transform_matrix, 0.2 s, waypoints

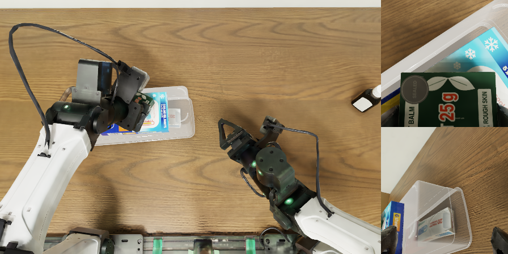R 285 -67 126, 83 43 -36, -6 -58 -81, 70. L 338 169 149, 48 -27 -84, -49 -87 1, 63. Camera 61 34 787, 33 0 -95, 0 -100 0
right matrix: 0.559 -0.058 0.827 0.285 -0.693 -0.581 0.427 -0.067 0.456 -0.812 -0.365 0.126; gripper: 0.070
left matrix: 0.733 -0.486 0.476 0.338 -0.404 -0.874 -0.270 0.169 0.547 0.006 -0.837 0.149; gripper: 0.063

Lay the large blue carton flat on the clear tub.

right matrix: 0.589 0.039 0.808 0.290 -0.598 -0.651 0.467 -0.097 0.544 -0.758 -0.360 0.136
left matrix: 0.728 -0.492 0.477 0.332 -0.409 -0.870 -0.275 0.168 0.550 0.005 -0.835 0.146; gripper: 0.058
